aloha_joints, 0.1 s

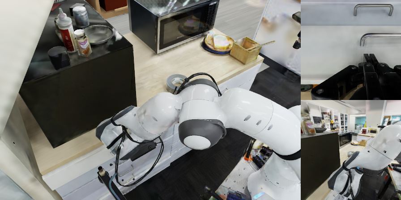R joints 34 63 -2 -87 115 200 -74, 619 195 -70, 46 -9 -88, 21 98 1, 1. Camera 85 558 935, 48 -48 -74, -71 -71 0
[0.589, 1.108, -0.042, -1.513, 2.014, 3.486, -1.300, 0.01]

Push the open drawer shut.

[0.522, 1.173, 0.025, -1.389, 1.969, 3.557, -1.336, 0.00]
